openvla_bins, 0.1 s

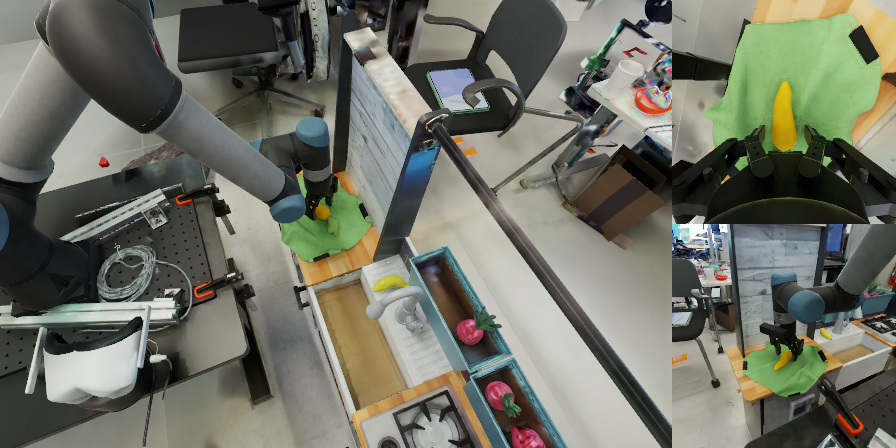R -46 -44 1026, 3 60 80, 66 -61 43, 62. Camera 891, 0 -51 -86

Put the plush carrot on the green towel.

128 124 120 128 128 128 187
